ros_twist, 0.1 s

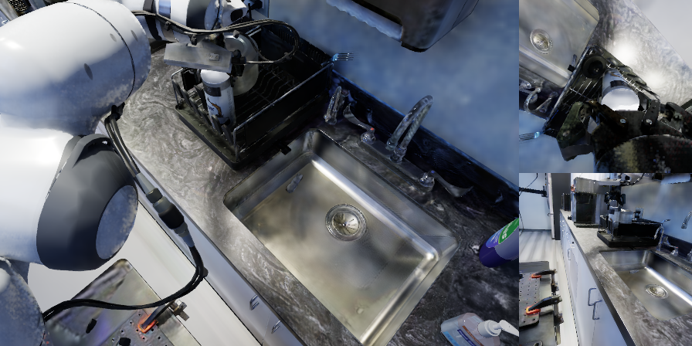R 631 323 223, 11 6 -99, -52 85 0, 83. Camera 227 -191 798, 40 36 -84, 68 -74 1

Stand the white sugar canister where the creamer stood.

twist: {linear: {x: 0.000, y: 0.004, z: 0.002}, angular: {x: -0.02, y: 0.01, z: -0.03}}
gripper: {position: 0.043}
